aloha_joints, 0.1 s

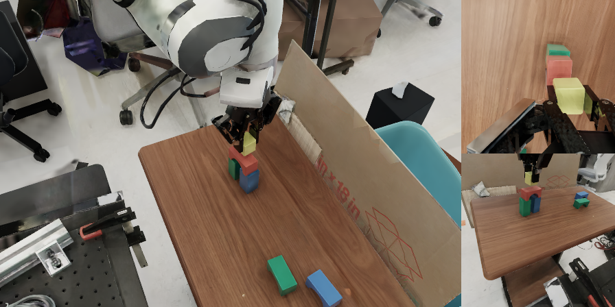R joints 20 26 -7 -113 3 139 89, 597 150 125, -1 0 -100, 98 22 -1, 29. Camera 373 -326 727, 24 59 -77, 93 -38 0
[0.357, 0.454, -0.116, -1.975, 0.044, 2.422, 1.560, 0.34]

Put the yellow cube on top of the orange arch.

[0.357, 0.478, -0.115, -1.962, 0.045, 2.420, 1.562, 0.00]
